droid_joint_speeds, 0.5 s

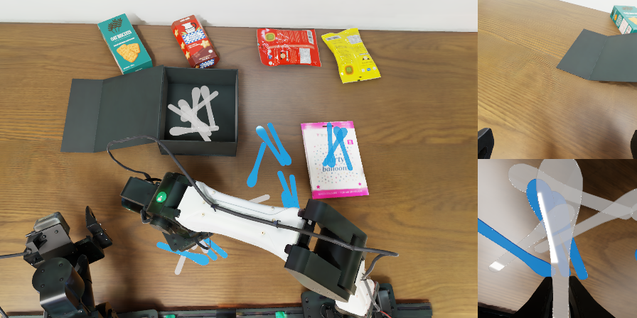R joints 62 117 89 -69 0 38, 174 60 77, -6 -11 -99, 41 -91 8, 11. L joints 11 1 7 -29 -3 -7, 211 304 135, 89 25 -39, 30 -95 8, 90. Camera 31 45 924, 33 -10 -94, -11 -99 7

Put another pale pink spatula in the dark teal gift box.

[0.00, 0.00, 0.03, -0.02, -0.01, 0.00, 1.00, 0.00, 0.00, 0.00, 0.00, 0.00, 0.00, 0.00]
